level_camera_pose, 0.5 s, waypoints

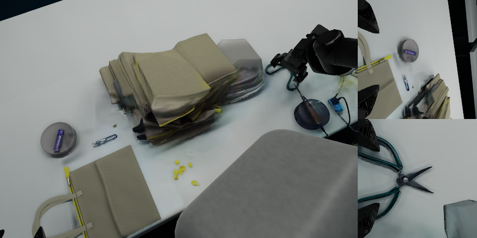R 466 853 520, 17 97 20, 74 0 -67, 92. L -405 636 -69, -7 57 82, 100 1 8, 92. Camera 860, 0 94 34, 100 0 0
R617713380517597520574500433092 L399659233493557582600501508092

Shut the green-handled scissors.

R617714379518597519574500433076
